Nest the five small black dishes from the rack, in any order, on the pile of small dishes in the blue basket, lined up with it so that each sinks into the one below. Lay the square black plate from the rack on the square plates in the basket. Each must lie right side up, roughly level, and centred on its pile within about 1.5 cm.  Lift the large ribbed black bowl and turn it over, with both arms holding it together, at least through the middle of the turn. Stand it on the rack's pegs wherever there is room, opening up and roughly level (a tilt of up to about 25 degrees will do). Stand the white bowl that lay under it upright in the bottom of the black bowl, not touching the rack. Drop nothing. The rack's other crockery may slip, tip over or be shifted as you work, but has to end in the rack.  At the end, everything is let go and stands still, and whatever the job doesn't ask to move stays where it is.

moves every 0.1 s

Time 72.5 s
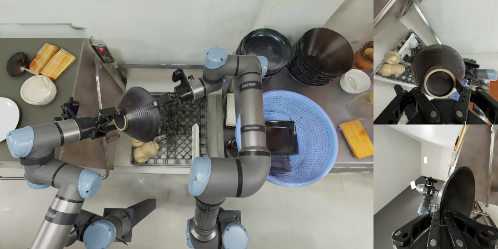C573 R460667319410491458482597517006 L436674309559569543556427540084

R500492497506498495494 L503499498506498495490
R502486494512496491494 L507499496512496490490
R503481492517494487494 L510498494516494486490
R504479490521493484494 L513498493520493484490
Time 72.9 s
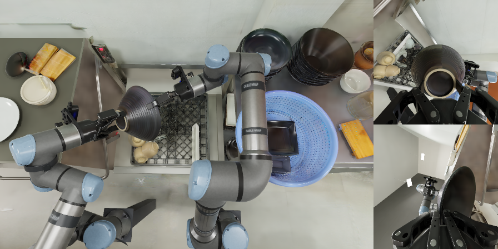C573 R460664318411500455488596524006 L437674309562561550549421535084

R505477489523492482494 L515498493522492482490
R505477489524492481494 L517499493523492481490
R505478488524492481494 L518499493524492481490
R505479488524492480494 L519500494524492481490
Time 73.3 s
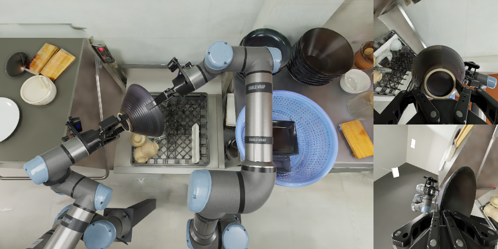C573 R462659315415522451500591542006 L441674308565540564535409522084

R505480487524492480494 L520500494524492480490
R506482487524492480494 L521501496524492480490
R506483487524491481494 L522501497524492480490
R507485487524491481494 L523501498524492480490
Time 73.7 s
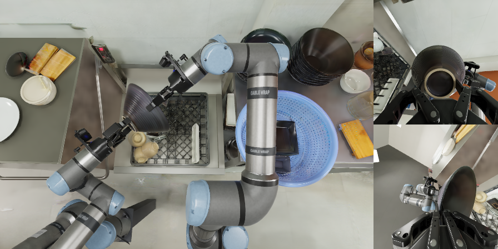C573 R464655313424545453510580560006 L446674307565515574519402504084

R507486488524491481494 L524502499524492480490
R508488488524492481494 L525502500524492480490
R508489488524492481494 L526502500524492480490
R509490488524492481494 L527502502523492480490
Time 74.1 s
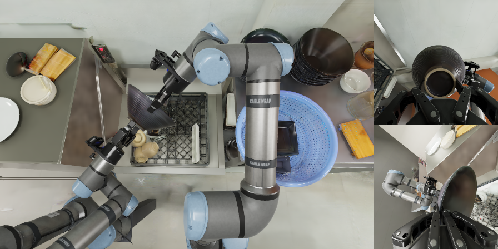C573 R466652310437565459517563575006 L452674308560489579503401484084

R509491489524492481494 L528502503523492480490
R510493489524492481494 L528502504523492480490
R511494490524492481494 L530502506524492480490
R512496491524492481494 L530502507524492480490
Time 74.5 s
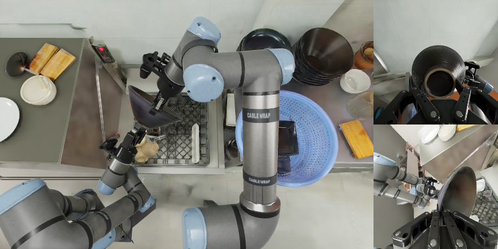C573 R469650307451582471520543588006 L458674309551464578489407465084

R513497491524491480494 L531502508524492480490
R514499492524491480494 L532501510524492480490
R515500493524491480494 L532501511524492480490
R514501494521493483494 L529500510521492483490
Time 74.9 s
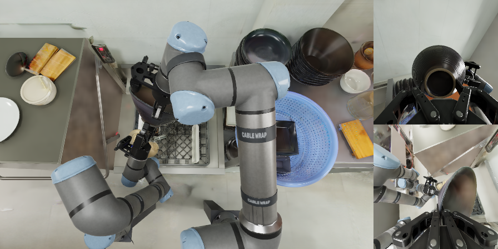C573 R472649305467593486518521596006 L465674311538442572478419446084

R513501496518494485494 L526500509519493485490
R509501497512496490494 L518501507513495490490
R506501499508497494494 L512501504508497493490
R503501500504499497494 L507501502504498496490
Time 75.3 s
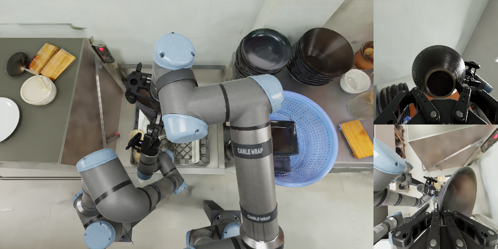C573 R474649304477597496516508598006 L470674313528430565473429435084

L504501501
L503500501
L502500501
hold
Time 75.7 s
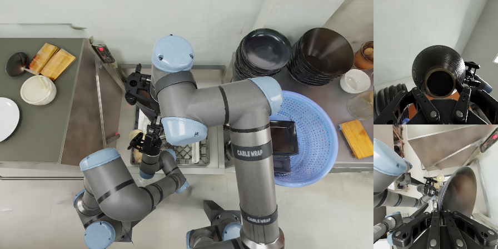C573 R475649304477597497515507599006 L471674313527429565473430434084

hold
hold
hold
hold
L500501499500501501514
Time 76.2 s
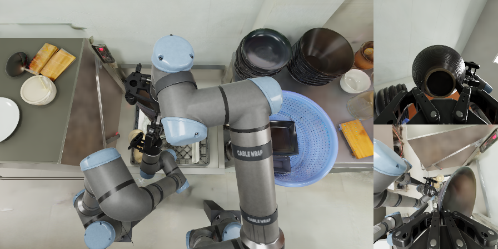C573 R475649304477597497516506599006 L471674313527428565473430434084

hold
L498507494
L495512489
L483525485496500501500
